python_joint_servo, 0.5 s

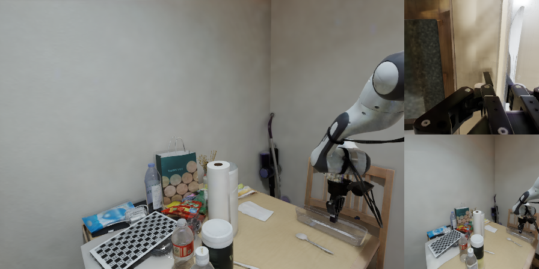R joints -37 46 -5 -101 14 144 -51, 476 -423 37, 1 8 -100, 0 100 8, 18. Camera 175 471 539, 80 -58 -15, -59 -80 -4
arm.servo_j([-0.651, 0.809, -0.091, -1.758, 0.241, 2.509, -0.895])
arm.gripper.move(0.018)

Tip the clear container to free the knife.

arm.servo_j([-0.563, 0.591, -0.157, -1.989, 0.235, 2.540, -0.728])
